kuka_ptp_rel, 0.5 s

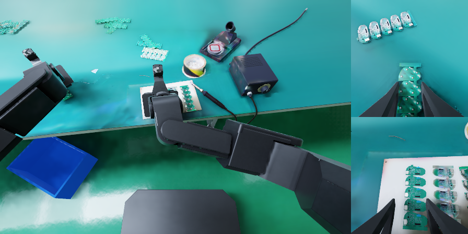R joints -34 2 75 -95 -20 -67 64, 529 84 31, 66 20 -73, 20 -97 -9, 46. L joints 31 -44 -39 83 58 63 -43, 616 462 13, 49 42 -76, 66 -75 1, 33. Torso joints 100. Base. Camera 219 26 460, 50 0 -87, 0 -100 0

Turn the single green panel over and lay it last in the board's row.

R: PTP_REL {A1 4.21, A2 2.70, A3 -15.58, A4 -7.97, A5 -16.98, A6 10.43, A7 -6.64}
R: GRIP(67.9)
L: PTP_REL {A1 -2.79, A2 -0.88, A3 7.64, A4 7.56, A5 5.45, A6 0.29, A7 -0.42}
L: GRIP(27.1)
